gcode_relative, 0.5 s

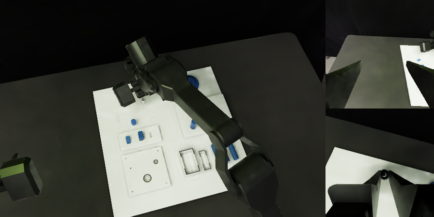R 577 -61 55, 51 13 -85, 25 -97 1, 12. L 347 252 281, 77 0 -64, 1 -100 1, 85. Camera 150 0 760, 43 -12 -90, -26 -97 1

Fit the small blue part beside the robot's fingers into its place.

T1 G91 G1 X-0.3 Y-0.2 Z-12.8 A0.0 B0.0 C0.0 S0.0
